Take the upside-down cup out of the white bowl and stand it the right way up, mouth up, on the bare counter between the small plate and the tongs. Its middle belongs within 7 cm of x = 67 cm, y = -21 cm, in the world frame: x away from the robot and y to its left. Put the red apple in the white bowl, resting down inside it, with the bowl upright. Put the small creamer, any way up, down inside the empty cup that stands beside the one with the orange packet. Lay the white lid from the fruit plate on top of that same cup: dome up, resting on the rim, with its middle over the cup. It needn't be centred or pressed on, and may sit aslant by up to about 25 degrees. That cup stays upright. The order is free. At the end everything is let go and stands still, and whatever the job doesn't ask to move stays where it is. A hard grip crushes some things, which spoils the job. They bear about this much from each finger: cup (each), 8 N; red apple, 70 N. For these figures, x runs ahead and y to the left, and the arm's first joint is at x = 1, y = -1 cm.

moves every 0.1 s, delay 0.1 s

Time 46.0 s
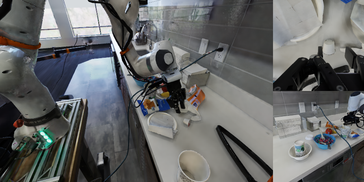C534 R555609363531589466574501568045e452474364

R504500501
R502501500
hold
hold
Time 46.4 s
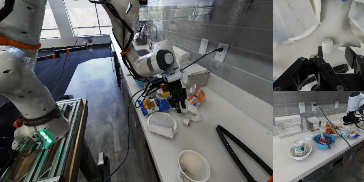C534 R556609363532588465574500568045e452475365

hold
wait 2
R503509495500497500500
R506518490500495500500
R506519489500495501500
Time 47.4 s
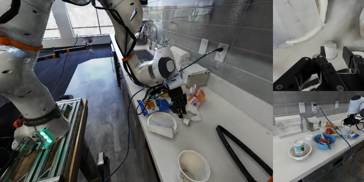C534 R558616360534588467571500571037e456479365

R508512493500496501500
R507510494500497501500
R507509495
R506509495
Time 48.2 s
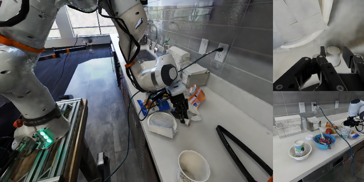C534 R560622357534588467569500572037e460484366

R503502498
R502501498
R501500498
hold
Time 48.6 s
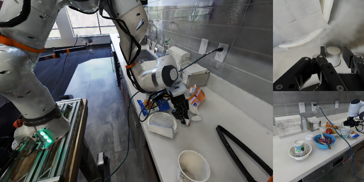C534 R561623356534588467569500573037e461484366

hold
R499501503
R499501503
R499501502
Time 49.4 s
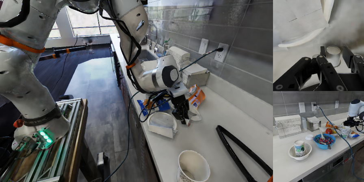C534 R561623356534588468568500573037e461485365

hold
hold
hold
R499500500500500500463
R499500500500500500463
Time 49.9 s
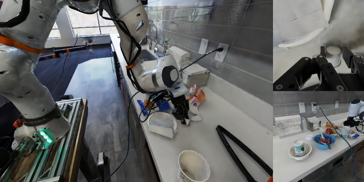C534 R561623356534589468568500573036e461485365

R499500500500500500466
R499500500500500500475
R499500500500500500475
R499500500500500500475
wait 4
R497477493
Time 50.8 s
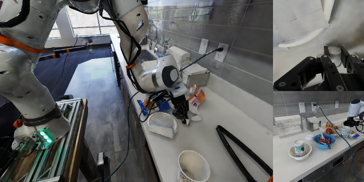C534 R561623356534589468568500573025e461484365

R495455485
R491435477
R486421471
R479422463
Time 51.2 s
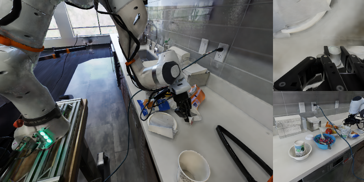C534 R563614353535588469568499574025e458480362

R473428459
R469444458
R469458458
R470468459
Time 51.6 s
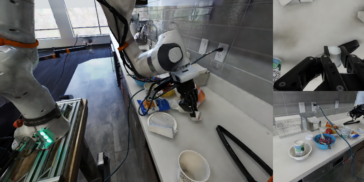C534 R560595341536588469568499574025e447468353

R472474458
R474476457
R476478459
R476481458503500504490
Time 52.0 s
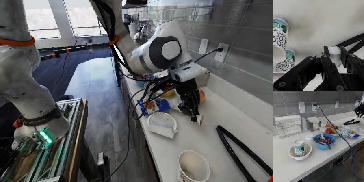C534 R554588328535588468568500573025e441462347

R476483458505500506490
R480486466505499505490
R480490467508499508490
R479495467511499512490
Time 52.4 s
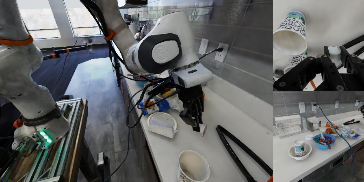C534 R550584315530591472568500573025e437460342

R481497473511499512490
R484497472511499513490
R487497475511499513490
R490497478511499513490
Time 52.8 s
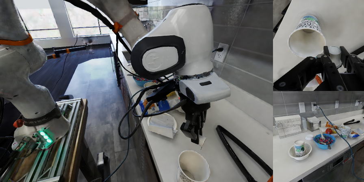C534 R544585305520596483568499573025e436460338

R495497485508500510490
R498500486506500509490
R499502489506500508490
R499503489506500508490
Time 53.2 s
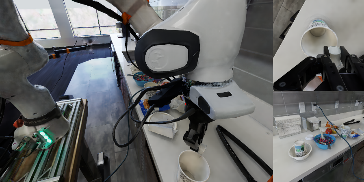C534 R541584300511599491568499573025e436460335

R500502489505500507490
R500501489505500506490
R500501490505500506490
R500500491505500506490
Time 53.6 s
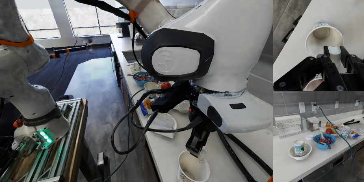C534 R540585296505600496568500574025e439462334

R500500490504500506490
R501499493503501505490
R501499496502501503490
R502499499
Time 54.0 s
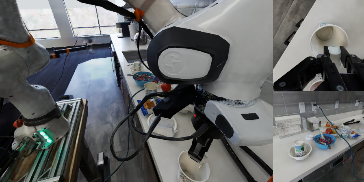C534 R539586294502600499568500574025e440463332

hold
R501498500
R501498499
R501498498
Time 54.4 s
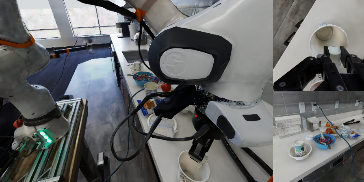C534 R539586294501600499568500574025e441463332

R501499498
hold
hold
hold
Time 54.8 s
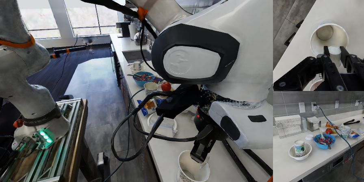C534 R540585294500600500568500573025e441463332

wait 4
R499514500
R498528500
R498532500
R499536499
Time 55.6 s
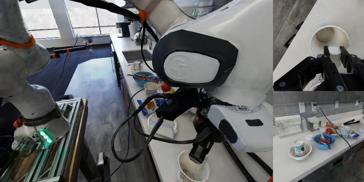C534 R539589294499600501568500573025e443464332

R500534499
R501530499
R501524499
R501519499
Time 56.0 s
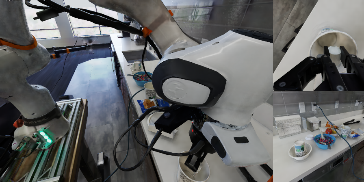C534 R539598294497600501568501573025e447468331

R501515499
R501512499499499497490
R501511499
R501511498
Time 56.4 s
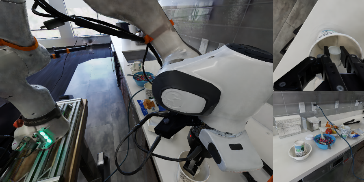C534 R539603294497600501568501573025e450470330

R501511498499500497490
R501510498
R501507499499500497490
R501505499498500497490
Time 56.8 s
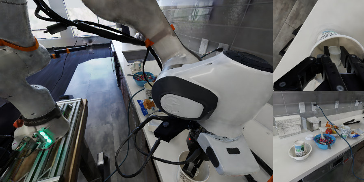C534 R538605294497600501568501573025e451471330

R502503499498499497490
R501502499498499497490
R501501499
R501501499
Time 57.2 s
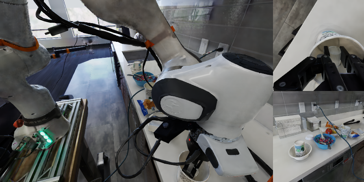C534 R539606294498600501568501573025e451471330

hold
hold
hold
R498498500
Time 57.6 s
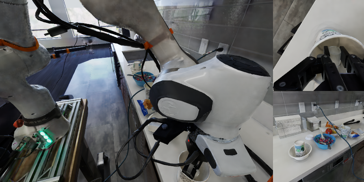C534 R539607294500600500568500573025e451471330

R499498500
R499497500
R499497500
R499497500500500501514
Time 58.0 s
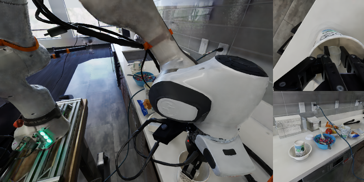C534 R539607294500600500568500574025e451471330

R498498500500500501509
R498499500500500501509
R498499500
R498500500
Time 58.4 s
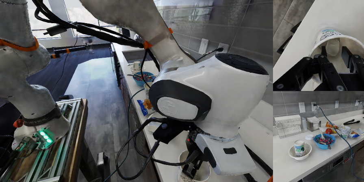C534 R539606294500600500567500574033e451471330

R498500500
R498500500
hold
hold
hold
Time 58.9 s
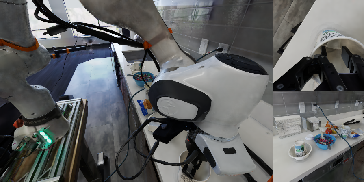C534 R539606294500600500567500574033e451471330

hold
R500482499
R501464500
R501450503500502500500
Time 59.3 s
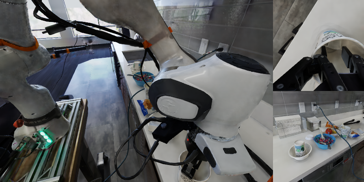C534 R538605294499600500567501574033e450470330

R501442507500503499500
R499453521500506499505
R497467534500509500505
R496484532500509500500
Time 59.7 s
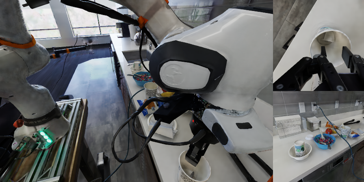C534 R539589296500600500569500572037e443464333

R494495537500510501505
R494500539500512501505
R493500542499513501500
R494499545499513500505
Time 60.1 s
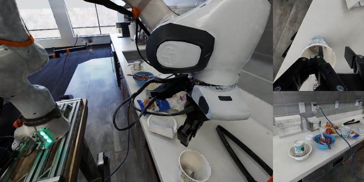C534 R538586308499600500576501565044e439461336

R494497548499513500505
R494496547500513499500
R494496547500514499504
R494496547500514499500
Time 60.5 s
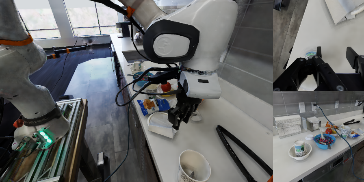C534 R536585322497600500583502556049e436460340

R495497546500514499500
R495497547500513499505
R495497548500514499505
R496497547500513500500
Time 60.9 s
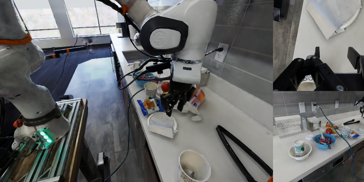C534 R534584336497600500590502544056e433458343

R496497548500514500505
R495497548500514500505
R495497547500514500500
R495496547500513500505
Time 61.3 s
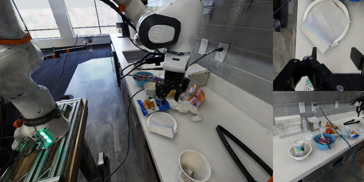C534 R533583351497600501595503533063e432457346

R495496547500513500505
R495496547500513500500
R495497547500514500505
R496497548500514500505
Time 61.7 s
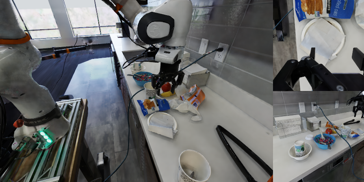C534 R531582365497600501598503521069e430457349

R497496547500514500500
R498496548500514501505
R499495549500514501505
R500496549500513501500
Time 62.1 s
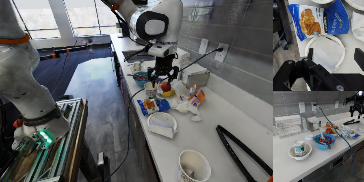C534 R528581379497600501600503508077e429457351

R501498551500513501505
R502501552500513501505
R503504553500513501500
R506506541500510501500
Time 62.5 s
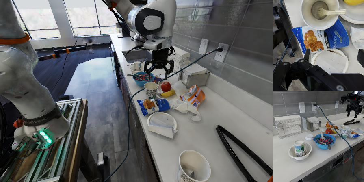C534 R526579393497600501600503496084e429457354

R507509541500509501500
R507511543500509501500
R507512546500510501500
R506516551500509501504
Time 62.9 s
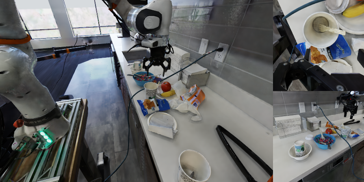C534 R525580404497600502599504487084e431459358

R507519553500507501500
R508520548500506501500
R509524547500505501500
R510527546500504501500
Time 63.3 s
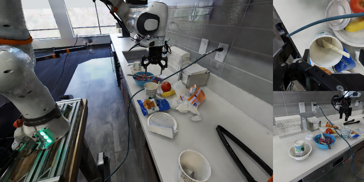C534 R524583417496600501598504482088e435462363

R511528544
R511523534
R511521531
R511519528
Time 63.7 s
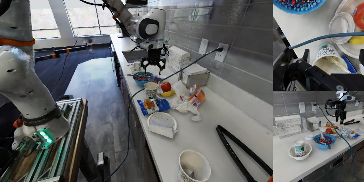C534 R524589426495600500598505480088e439466368

R511517528
R510516527
R509516525
R509515523
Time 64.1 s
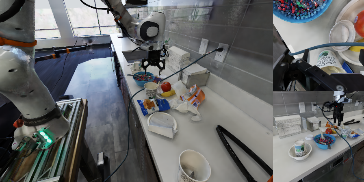C534 R524591431495600500598505480088e441469371

R509514521
R509513520
R508513520
R508513520
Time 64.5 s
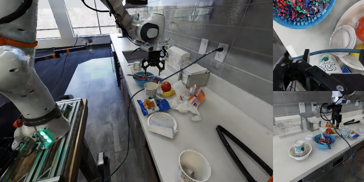C534 R525593434495600500598505480088e443470373

R508511517
R508510515
R508509513
R507508512
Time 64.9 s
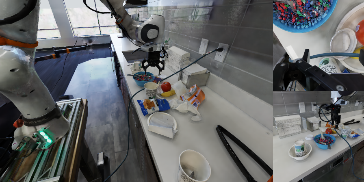C534 R525594436495600500598505480088e443472374

R507508511
R506507510
R505506507
R504504504
